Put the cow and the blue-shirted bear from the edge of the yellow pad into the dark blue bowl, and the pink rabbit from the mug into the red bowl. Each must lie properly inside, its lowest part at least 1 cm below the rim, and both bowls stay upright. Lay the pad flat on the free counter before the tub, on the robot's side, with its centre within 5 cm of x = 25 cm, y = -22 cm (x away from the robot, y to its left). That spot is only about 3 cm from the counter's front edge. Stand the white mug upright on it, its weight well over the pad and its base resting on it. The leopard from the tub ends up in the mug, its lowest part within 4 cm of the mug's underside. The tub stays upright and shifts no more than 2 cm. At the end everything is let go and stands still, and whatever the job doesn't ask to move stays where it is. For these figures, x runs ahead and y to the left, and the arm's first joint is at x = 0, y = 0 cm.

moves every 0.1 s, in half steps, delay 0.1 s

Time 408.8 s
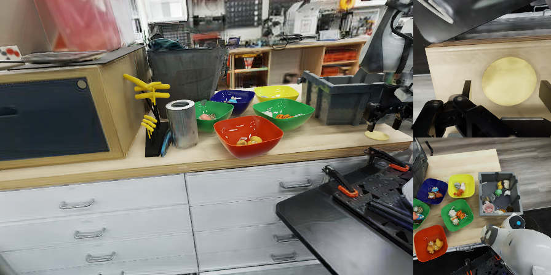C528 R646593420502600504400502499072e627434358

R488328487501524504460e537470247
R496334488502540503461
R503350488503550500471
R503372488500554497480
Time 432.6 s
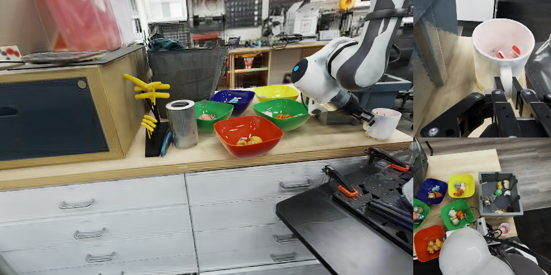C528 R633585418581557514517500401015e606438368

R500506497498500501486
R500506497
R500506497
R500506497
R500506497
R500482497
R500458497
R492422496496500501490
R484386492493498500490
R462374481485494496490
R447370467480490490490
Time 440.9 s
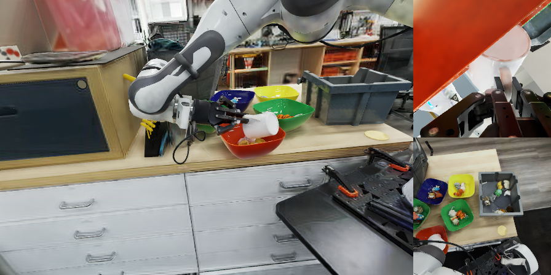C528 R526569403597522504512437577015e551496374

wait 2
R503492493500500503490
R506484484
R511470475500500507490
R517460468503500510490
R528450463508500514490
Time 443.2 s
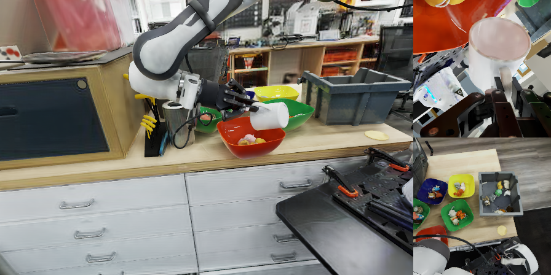C528 R532556394594533504519436575015e562474377

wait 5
R499500498514506499490
R500498497528512502490
R502496496541516502490
R505492496550518504490
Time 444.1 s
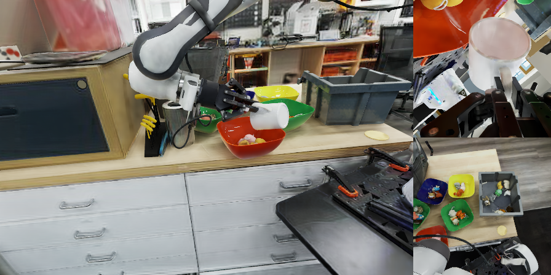C528 R531556394594533503523430567015e562474377

R506490498554518503490
R507488500555518505490
R510488503557518504490
R511488505557518504490
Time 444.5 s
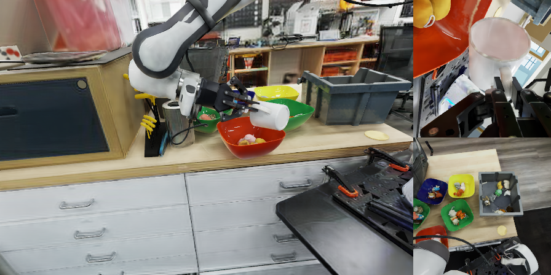C528 R531556393594535502531416544015e562472375

R515490507557518504490
R515490507557518504490
R519492509557518504490
R520492510555518505490
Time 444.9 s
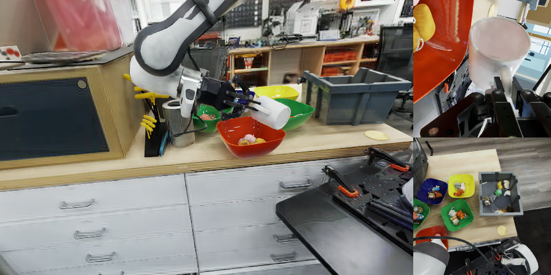C528 R532555394593536502535408516015e563469373

R525492514555518505490
R528492515555520505490
R537490518555520505490
R543492518556520506490
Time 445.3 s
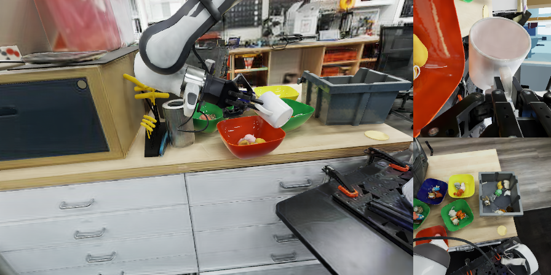C528 R535555395592538502538408488015e565465372

R561492520555518508490
R577492518552516507490
R596492517546514509490
R608490516540514508490
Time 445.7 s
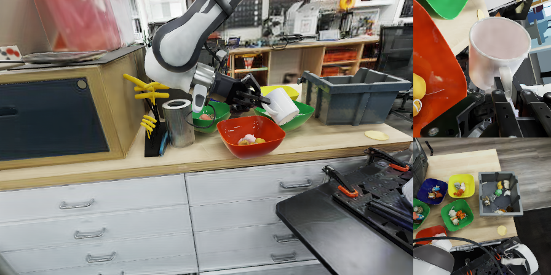C528 R542556398591541503539416462015e570459370

R615490516536512509490
R618490514534512510490
R618490514533510511490
R615490513533510511490
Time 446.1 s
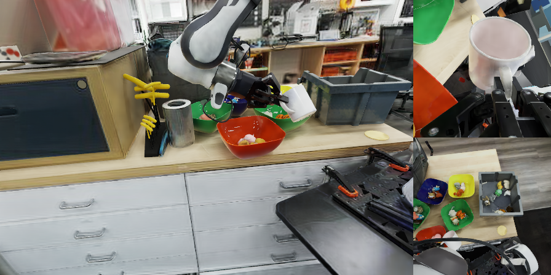C528 R557556401590544503538425446015e579449367

R614490514535508512490
R613488517535508512490
R611488521535506512490
R612486526534504510490
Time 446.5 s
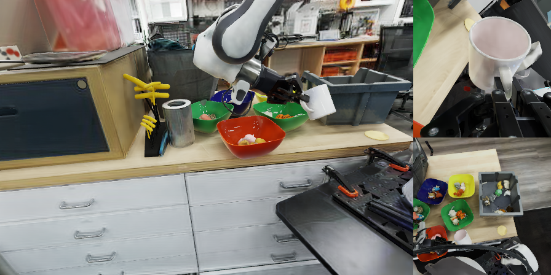C528 R572556402588548502537435433015e589441362

R610486527536504509490
R609486528536504509490
R607488529537504510490
R605490530537504510490
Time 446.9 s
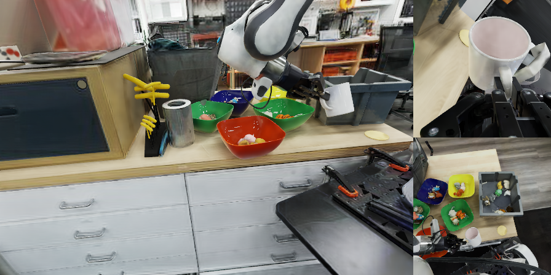C528 R587556404586551505535448422015e598435356

R604492531535504512490
R602500533534504510490
R601506534534504510490
R597512536536504509490
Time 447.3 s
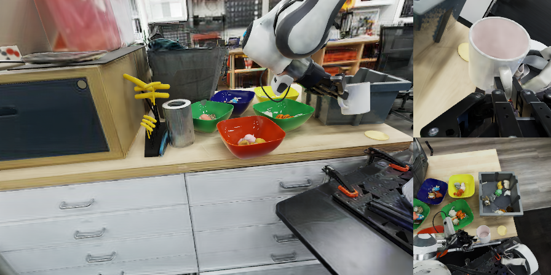C528 R602558407584554508532462413015e606432350

R593522537536506509490
R588530537536506509490
R586534537533504508490
R578534537530504508490
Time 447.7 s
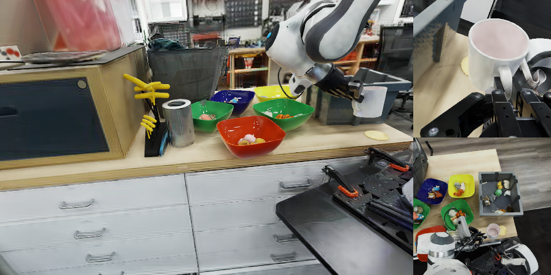C528 R616563411582556511528478407015e611431348

R569532534527502507490
R556526534525502507490
R544520530521500505490
R535516529518500504490
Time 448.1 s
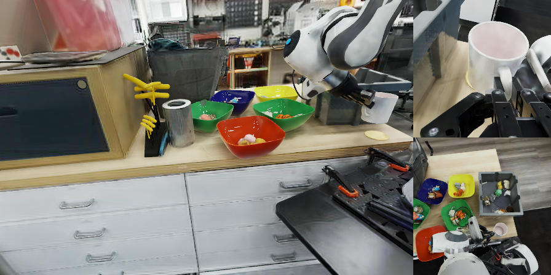C528 R626569413580558514524490403015e613431350

R527512527514498502490
R521510526513496501490
R518510524510496500490
R518510524510496500490
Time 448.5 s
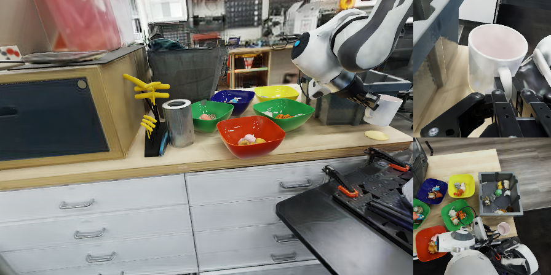C528 R629570414580558516523495403015e614431350

R518512524510496500490
R518512524508496501490
R516510523507496500490
R511506522504496499490
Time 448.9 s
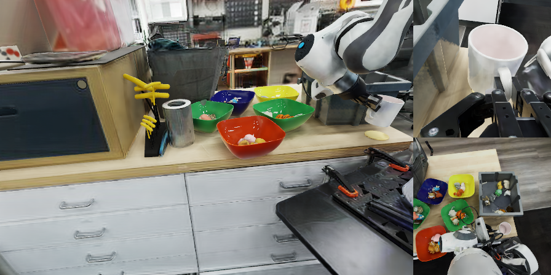C528 R632571415579559517522498402015e614431351

R505504521504496499490
R502502520503494498490
R500502520503494498490
R501502519503494498490
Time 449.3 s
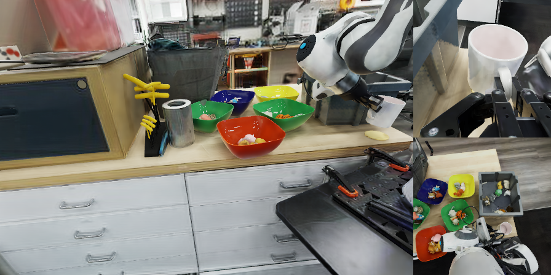C528 R632572416579558517522499402015e614431352

R500502517
R501502514
R500500510
R499500508
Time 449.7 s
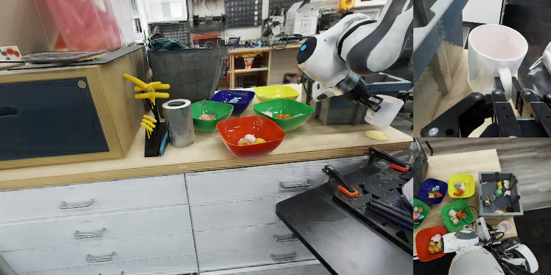C528 R633572417579558520524500403015e614431352

R499498506
hold
hold
hold
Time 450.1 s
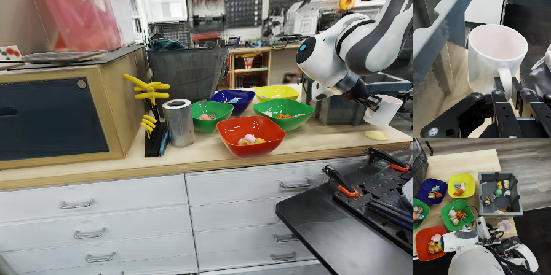C528 R632572418579558520524500403015e613431353

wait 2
R503520490495492489490
R504538482490486480490
R504554478489482474490
R501560474489482471490
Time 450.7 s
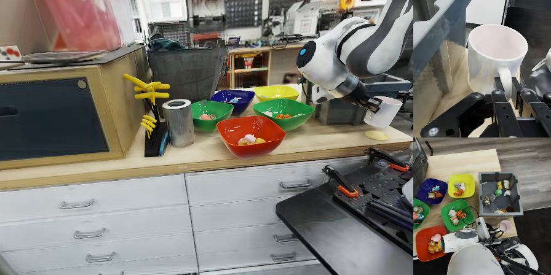C528 R633576417581555521528495404015e611433358

R498552484494486477490
R495542494497492482490
R497526502501496487490
R496512505503498490490
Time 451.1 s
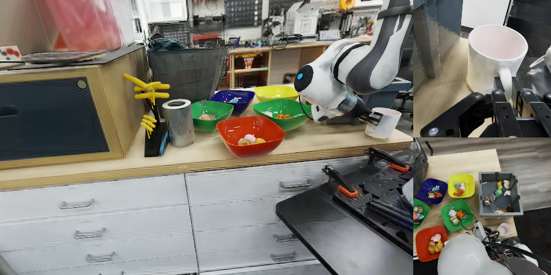C528 R634584414583550523532489406015e606438368

R495506504504498492490
R494506499504496495490
R494506499502496496490
R493506497
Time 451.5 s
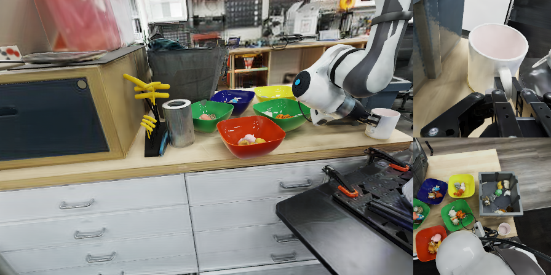C528 R634585415584549524532490406015e604439370

R493506497
R493506497
R493506497
R492506496
R492506496502498496522
R493506497500498497522
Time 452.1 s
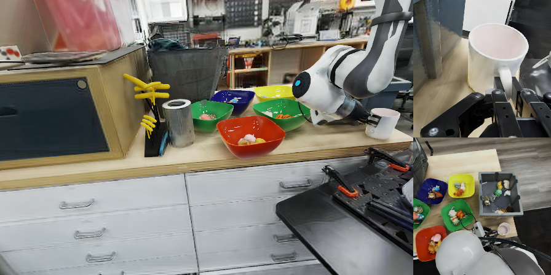C528 R634585415584548524533490406015e604440371

R493506497500500497522
R498500497500500497513
R502496499
R503494498
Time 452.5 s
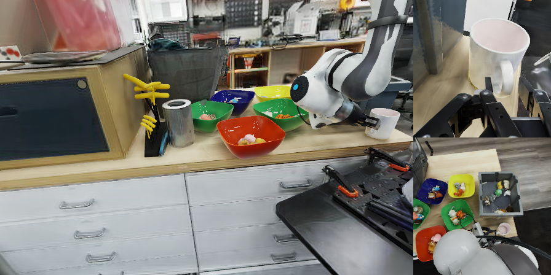C528 R633587415584547525534490406037e602441372

R502492499
R502494499
R500494497
R500494497
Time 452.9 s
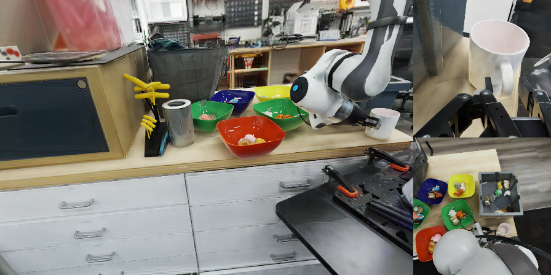C528 R633586415585547525533490406037e602440372

R500496497
R500496497
R479480491
R458466486500502503500
R452426485501512509514
R456390487503522515514
R473358493506532523511
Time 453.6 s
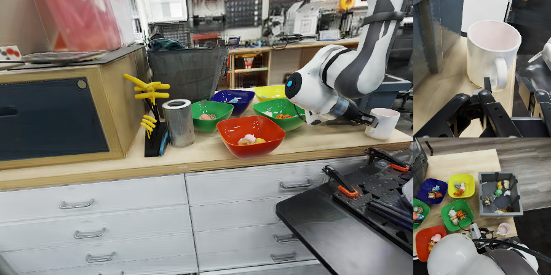C528 R626578412585549519525493404049e606436362

R487338495508538529500
R496356495507532527500
R503380493508526524500
R509430491503516518500
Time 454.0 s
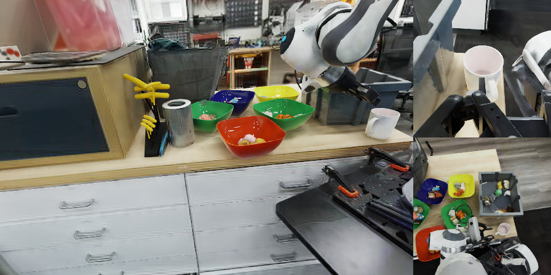C528 R623558413582557508510500401051e614430346

R513468491500508510500
R515494489496504505500
R514506492494502502500
R513508493494502502500
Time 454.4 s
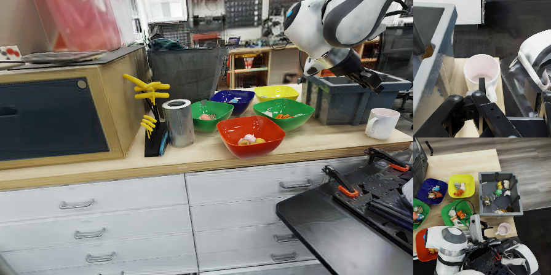C528 R624554412580560507507502400051e618429337

R512506496
R509504499
R506504501
hold
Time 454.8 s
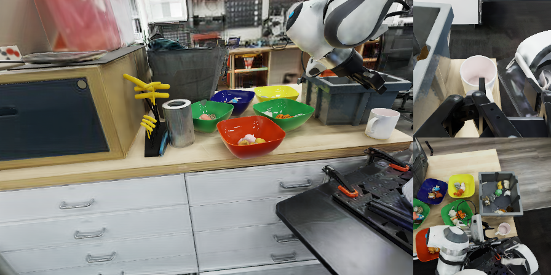C528 R625554411580560505506500400051e618429337

R497502502
R497502502
R495502504
R495502504
R495502504
R497502502
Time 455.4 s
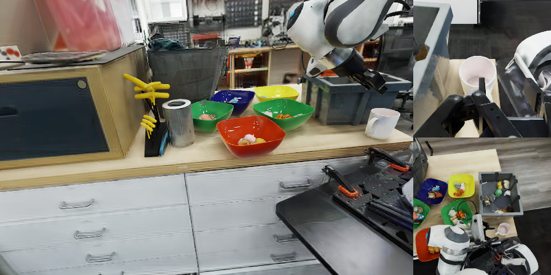C528 R626554411580560505506499400051e619429337

hold
hold
hold
hold
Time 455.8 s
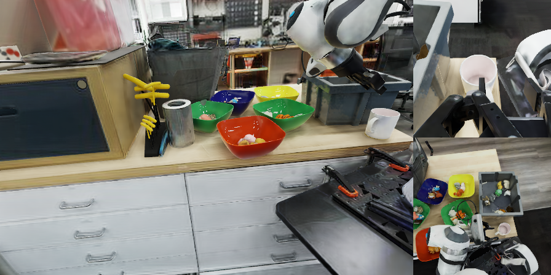C528 R625555412580560505507500400051e619429337

R501472504504514509500
R503446508507528517500
R508430524510538525500
R517420537511544526500
R526430550510548525500
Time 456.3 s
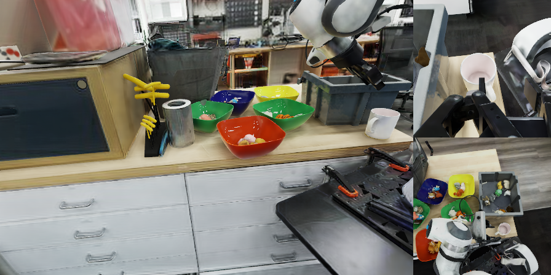C528 R625549414572570497491504400051e622429334

R530446559508548524500
R533466570506548523500
R533480580505548524500
R531496588504546522500
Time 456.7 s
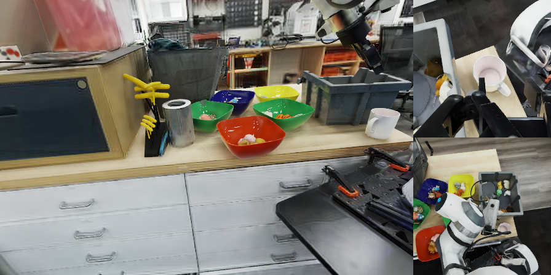C528 R630541423558580486467508406051e624429334

R528506598504546522500
R527514603504544522500
R527516606504544522500
R528518608504542522500
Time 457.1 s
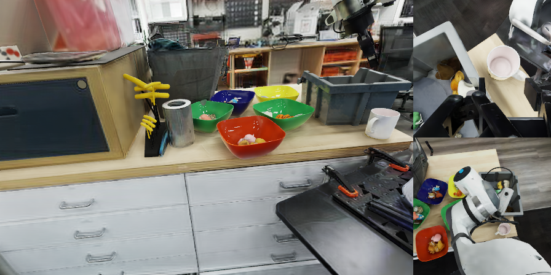C528 R634540436542588479446506416051e623429343

R528518608504542522500
R528520608505542524500
R525522607505544524500
R522530602505546524500
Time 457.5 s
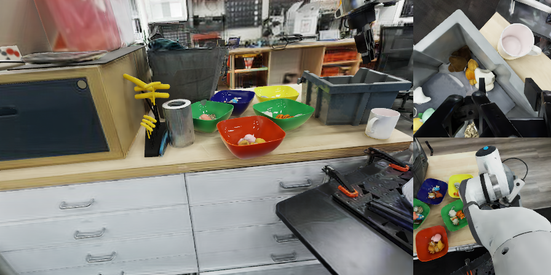C528 R639541450524594476428501431051e623431354

R517538599503546525500
R507550589504546526500
R502558582504544526500
R493568569504544526500
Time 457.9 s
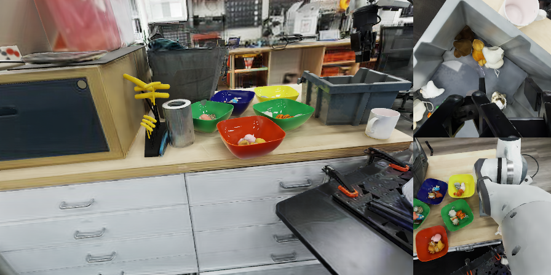C528 R641545463500598479413490452051e624435366

R486574559503546525500
R478586548503546525500
R471592538503548525500
R464600526503548525500
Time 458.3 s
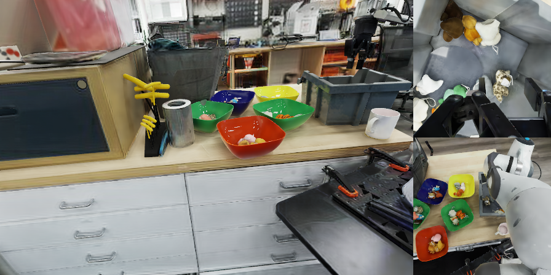C528 R639554469483597485407479469051e625438372

R461602514502546523500
R466584500499534516500
R464576494499530513500
R461566494499526513500
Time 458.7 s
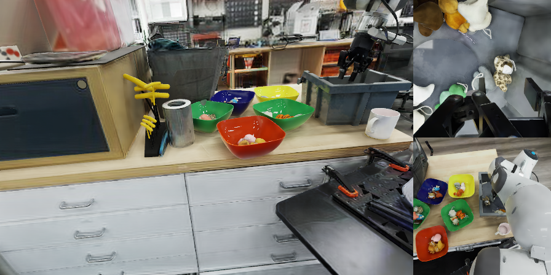C528 R636565472471595493406470485051e626441377

R461562494499524513500
R466558490498522511500
R475548489496514508500
R476544488496512508500
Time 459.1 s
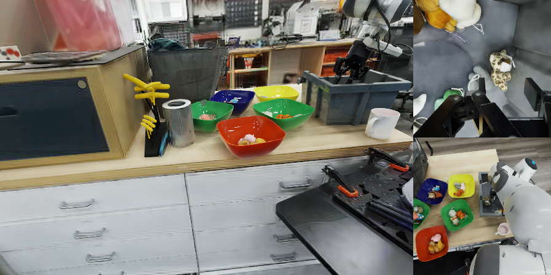C528 R632570473465594499407465495051e626442378

R476540490497510507500
R476540490497510507500
R476540490497508507500
R476542490496506505500
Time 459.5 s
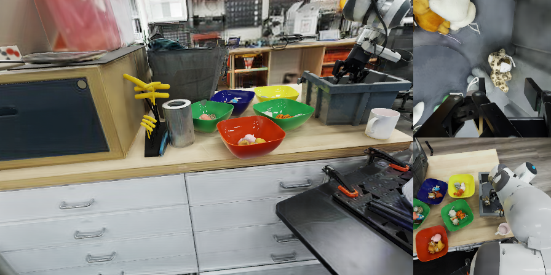C528 R631573473462592502408462500051e626442379

R476542490497506507500
R477538489496504505500
R482532488
R485526489
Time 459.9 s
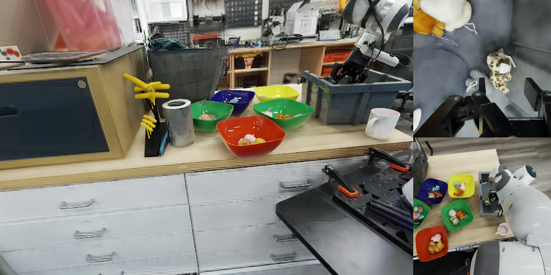C528 R630575473460592503408460503051e626443380

R485524489
R483522490
R483522490
R486520491
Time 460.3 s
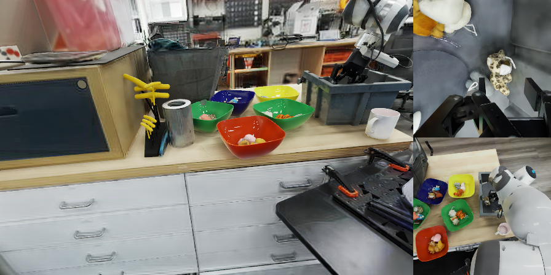C528 R629576472460591503409460503051e626443381

R491516494
R496508498
hold
hold
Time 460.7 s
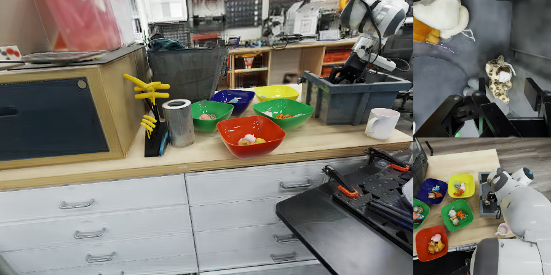C528 R628578471459591501409459503051e626444382

R501496502
R501496502
R500496503
R500496503
R498496501
R498496501
R498496501
R498496501
R487524502501500504500
R475552503501500509500
R474566501501500509500
R473588500499500506500
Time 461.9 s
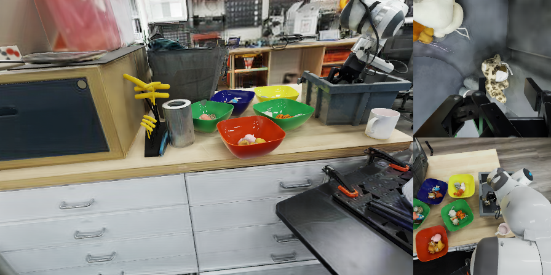C528 R625581472456590503410456504051e626446384

R470598499
R477578502
R486554505
R497530507
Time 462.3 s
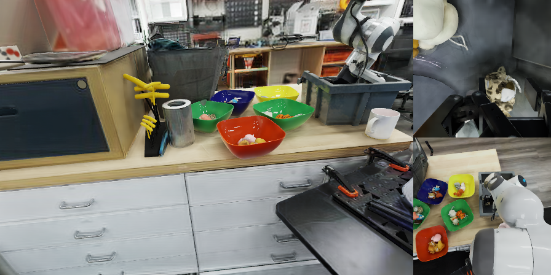C528 R621592471455589502411455505051e626449388

R504516509
R503510508
R505510506
R504512505
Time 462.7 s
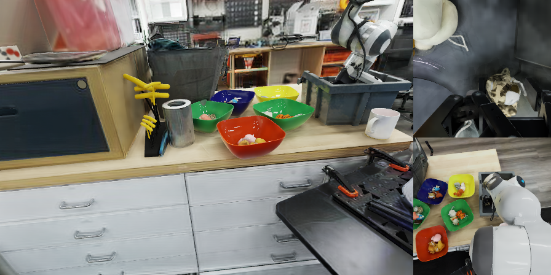C528 R621592472455589502411455504051e626451390

R504512502
R504510502
R503508500500498500460
R501502502500498500460
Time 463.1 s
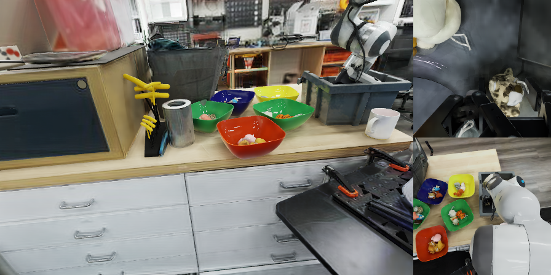C528 R621594472455589502411455504047e626451390

R501500502500500500460
R500498500500500500463
R499498498498500501468
R499498498498500501468
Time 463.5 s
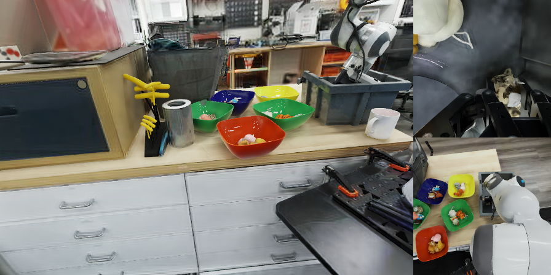C528 R621594472455589502411455503032e626451391

R499498498498500501468
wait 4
R504474495
R510452493
R518410487499498498490
R525372480496494495490
R525342472495482486490
